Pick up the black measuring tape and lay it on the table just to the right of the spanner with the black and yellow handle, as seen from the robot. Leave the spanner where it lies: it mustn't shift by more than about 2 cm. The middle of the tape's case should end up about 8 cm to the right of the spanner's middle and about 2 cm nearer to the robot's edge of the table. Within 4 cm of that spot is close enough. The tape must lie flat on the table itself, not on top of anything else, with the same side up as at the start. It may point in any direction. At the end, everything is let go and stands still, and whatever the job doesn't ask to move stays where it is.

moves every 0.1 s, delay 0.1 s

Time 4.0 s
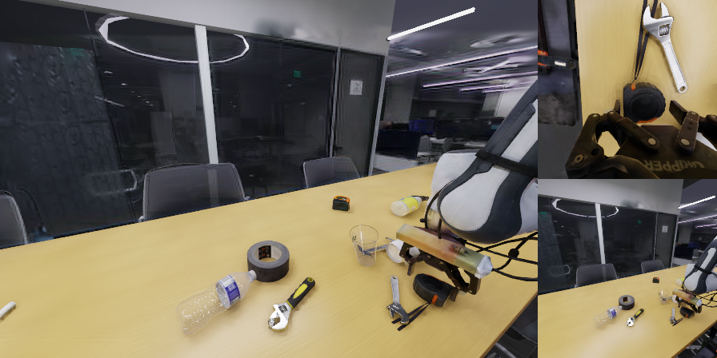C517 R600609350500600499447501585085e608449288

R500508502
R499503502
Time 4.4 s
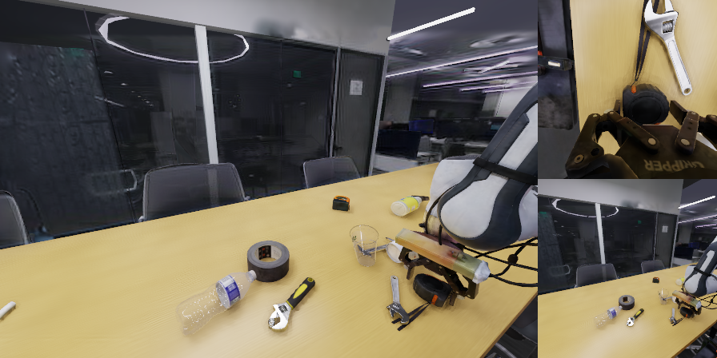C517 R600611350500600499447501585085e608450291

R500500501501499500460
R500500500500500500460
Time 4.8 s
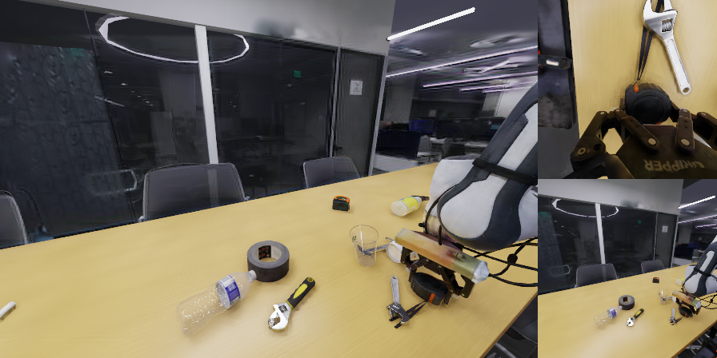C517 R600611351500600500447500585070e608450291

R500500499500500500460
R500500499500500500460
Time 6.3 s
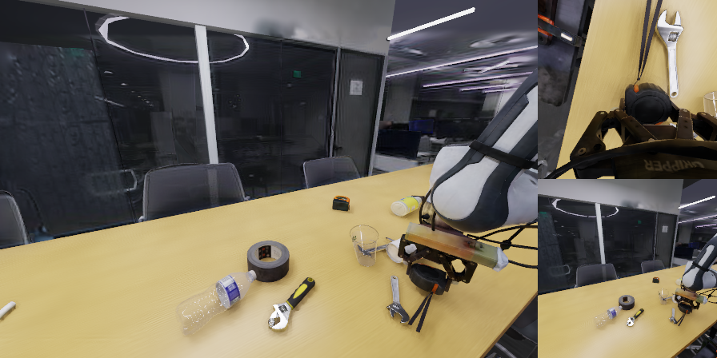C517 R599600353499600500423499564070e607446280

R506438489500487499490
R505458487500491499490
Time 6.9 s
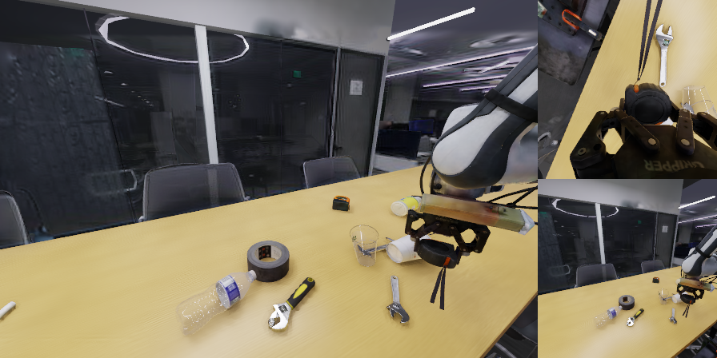C517 R600586353501600501418500557070e603442265

R499493491
R500493493
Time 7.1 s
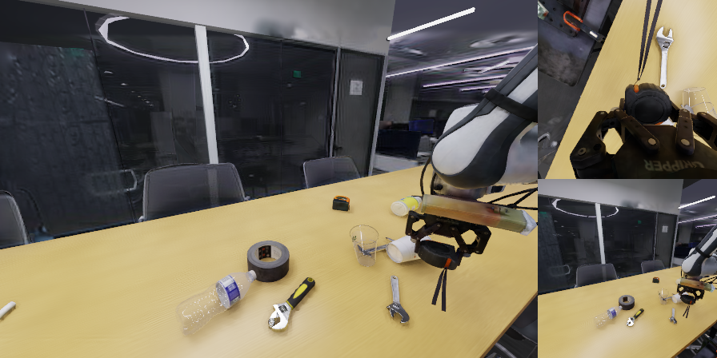C517 R600586352500600500417500556070e603442265

R501494495
R502496497
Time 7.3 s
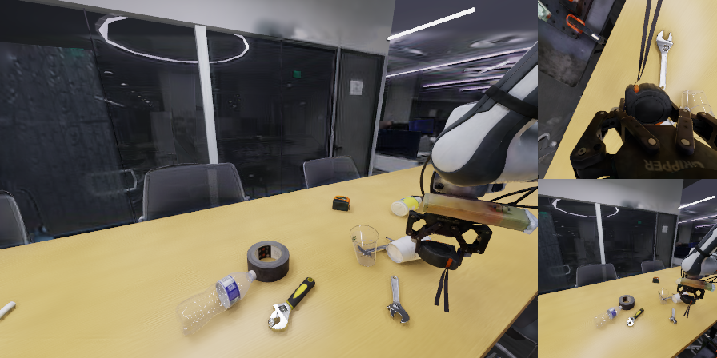C517 R599585351500600499417500555070e603441263

R503498499
R503500500
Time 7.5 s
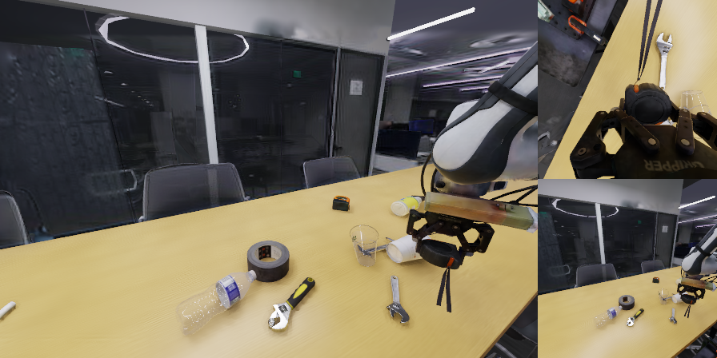C517 R599584350500600500416500555070e602441262

R502501501
R500502501
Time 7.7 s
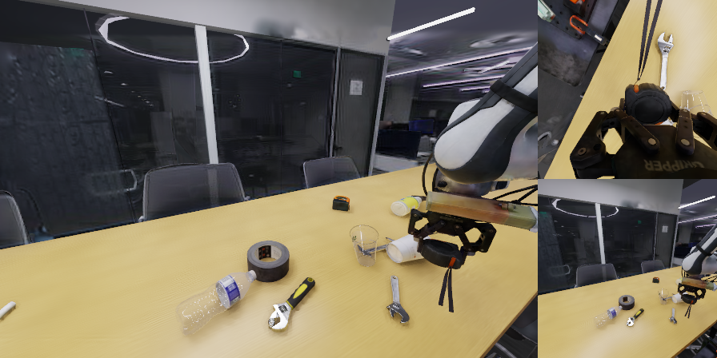C517 R600584350500600500417500555070e602441262

R499502501
R499502501
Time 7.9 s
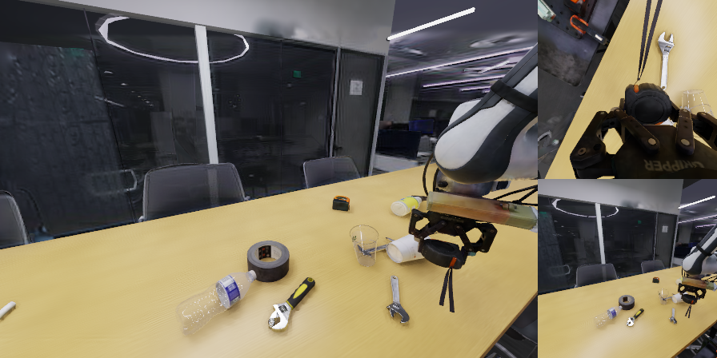C517 R600584350500600500416500555070e602441262

R499502501
R499502501
R499502501
R499502501
R499502501
R488502500500498500490
R476501499500496500490
R455500497501489500490
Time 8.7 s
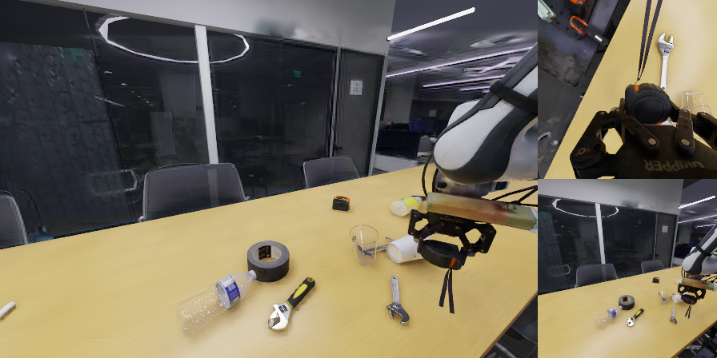C517 R598585350500600499416501554070e602441262

R437500495501484500490
R421499494501477500490
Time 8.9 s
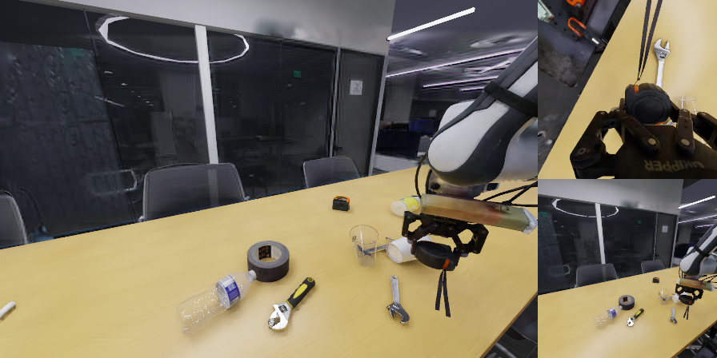C517 R591585349500600499412501547070e601441262

R413499493501471501490
R410499494501468501490
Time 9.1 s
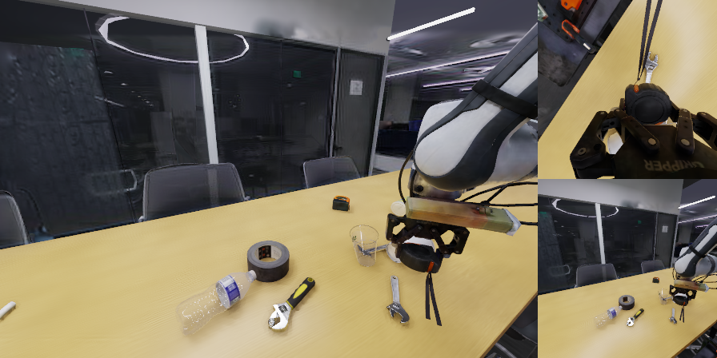C517 R578585347501600499406501535070e599441261

R409499495500465501490
R410503496500466501490
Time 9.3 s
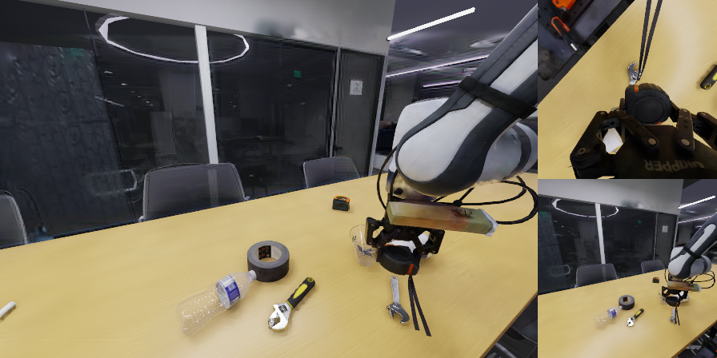C517 R564584345501600500402501518070e598442262

R411507497500466501490
R424528498499473500490
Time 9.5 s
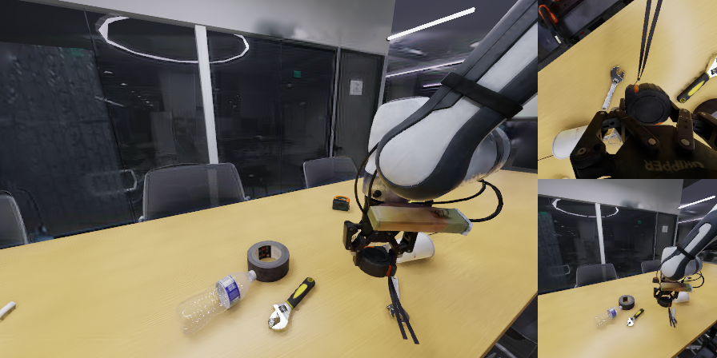C517 R551584343500600501400500501070e596442266

R436548500499479500490
R458563504499488501490
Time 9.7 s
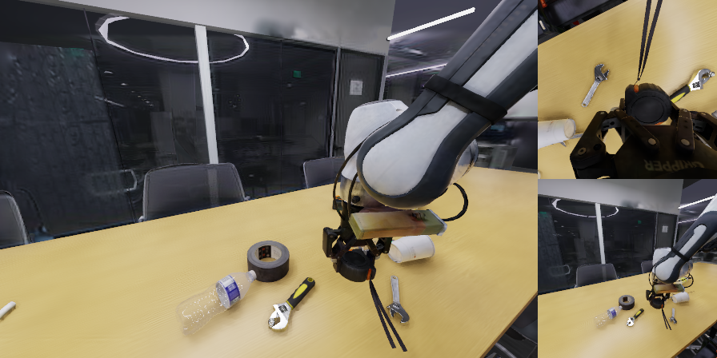C517 R542588342502600501401502486070e594444273

R473570505499495502490
R485561507
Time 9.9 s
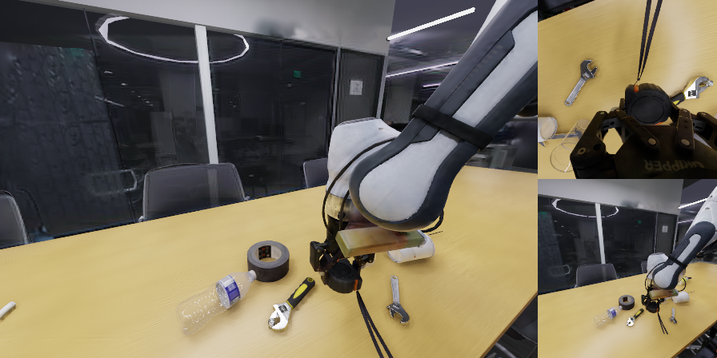C517 R537597341502600500402502481070e593448283

R491547507
R491531507
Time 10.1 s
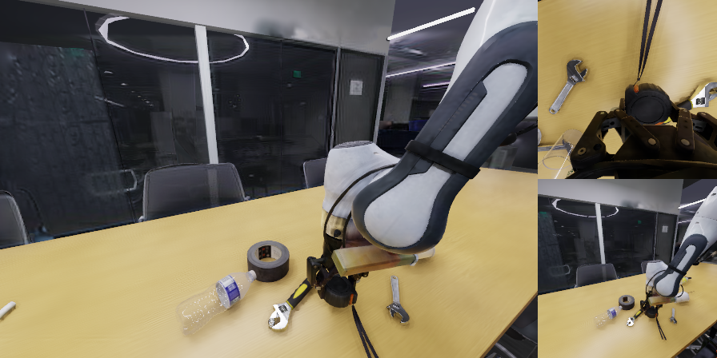C517 R537606341501600498402501481070e592452291

R491519507
R491509506
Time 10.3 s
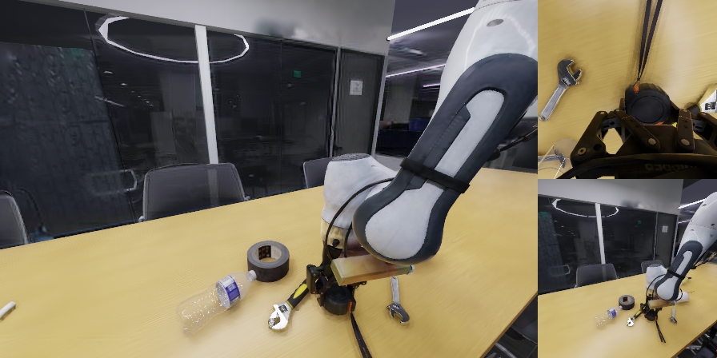C517 R537609342501600498402500481070e591454295

R493504505
R494502504503501500515
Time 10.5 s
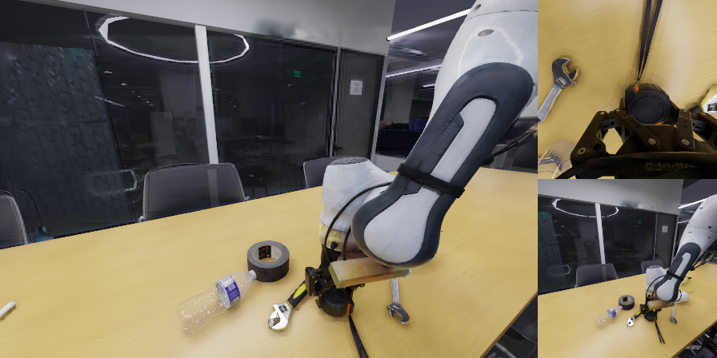C517 R536610342500600498402500481070e590455296

R495501504503501500515
R495501504502501500515
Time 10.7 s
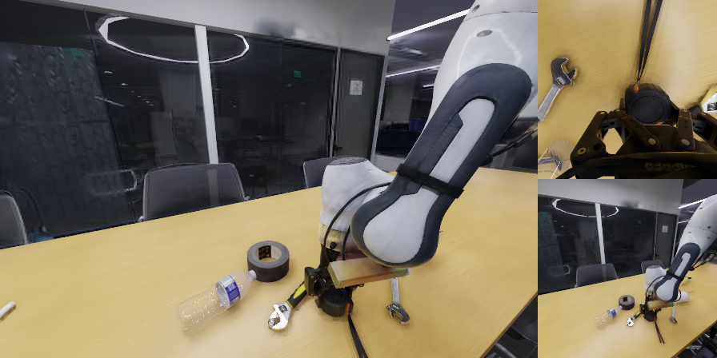C517 R536610342501600498402500481077e590455296

R496502503502501501508
R497502502
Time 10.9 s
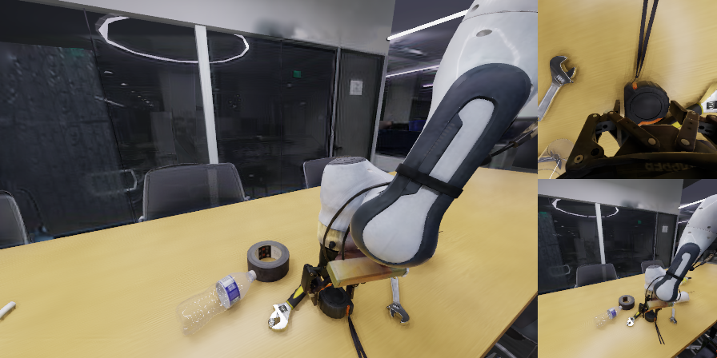C517 R535610343500600499402500482085e590455296

R499503500
R500503499
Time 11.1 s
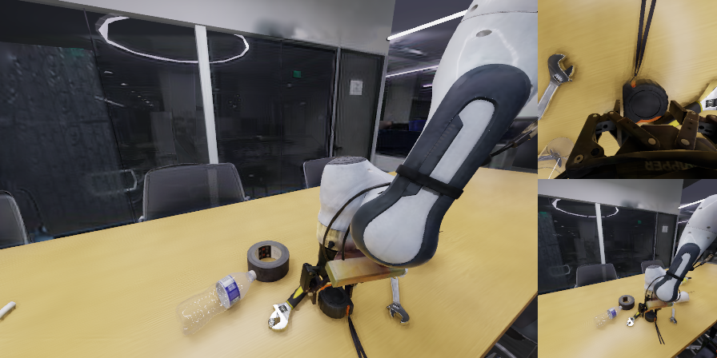C517 R535610343500600500402500482085e590455296

R500502498
R500502499
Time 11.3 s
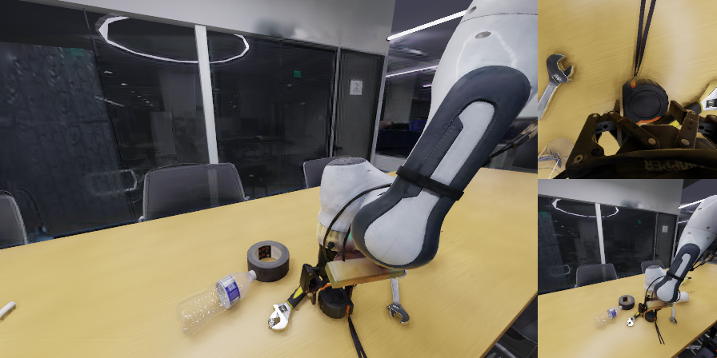C517 R535610343500600500402500482085e589455296

hold
hold
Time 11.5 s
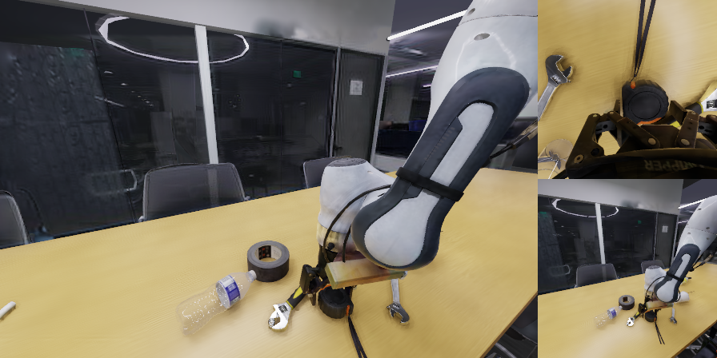C517 R535611343500600500402500482085e589455296

R500493500
R500486500
R500473500
R501460499
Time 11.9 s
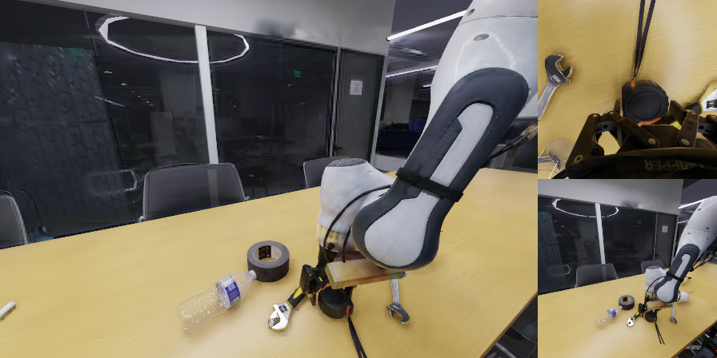C517 R534610343499600500401499483085e590455296

R504445498
R508436497500498498500
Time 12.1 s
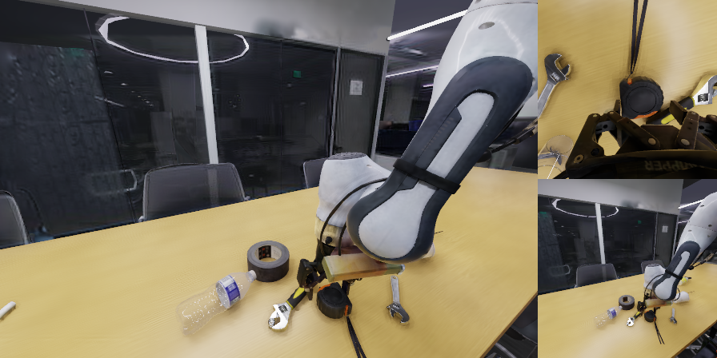C517 R532604344497600500401498485085e591452292

R511436494500497497500
R513442492500497497500
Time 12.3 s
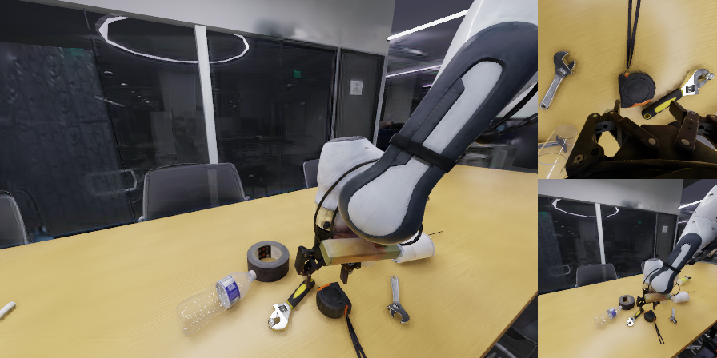C517 R532595346497600500401497485085e592449286

R514460490499497497500
R514477490499497497500
